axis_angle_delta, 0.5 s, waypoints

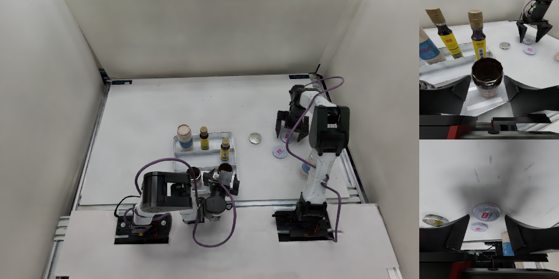R 369 -320 15, 0 0 -100, -25 -97 0, 86. L 176 -15 67, 95 -30 -6, -30 -96 1, 85. Camera -189 35 950, 51 1 -86, -2 -100 -2

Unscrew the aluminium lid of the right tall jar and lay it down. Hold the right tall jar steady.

right position: -1.8 -2.9 9.0; rotation: 0.09 -0.07 -0.99 14.8; gripper: 8.6
left position: -3.3 -0.7 7.0; rotation: 0.12 -0.12 -0.99 5.8; gripper: 8.6
